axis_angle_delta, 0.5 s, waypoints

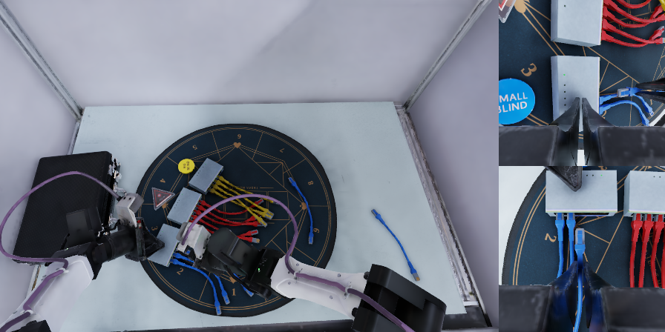R 223 157 51, 26 77 -58, 95 -32 0, 6. L 257 267 45, 49 -58 -66, -28 -81 51, 0. Camera 63 48 837, 47 -2 -88, 0 -100 2

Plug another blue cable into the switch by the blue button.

right position: 0.3 0.7 -0.7; rotation: -0.93 0.36 -0.06 0.4; gripper: 0.0
left position: -1.8 0.3 -1.5; rotation: 0.39 0.91 0.15 6.2
